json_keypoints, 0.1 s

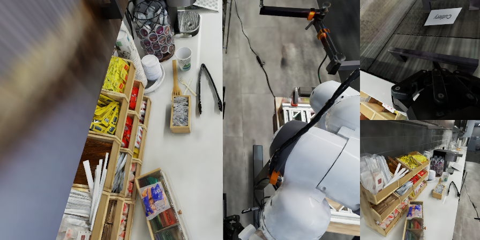R 344 309 -93, 59 -43 -68, 25 90 -36, 0. Camera 393 352 932, 17 -44 -88, -98 -14 -12
{"arm": {"points": [273.1, 361.1, -11.9, 341.5, 299.9, -89.8, 346.5, 317.9, -97.0]}}

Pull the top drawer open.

{"arm": {"points": [270.2, 361.5, -11.4, 338.3, 300.1, -89.5, 343.3, 318.2, -96.7]}}
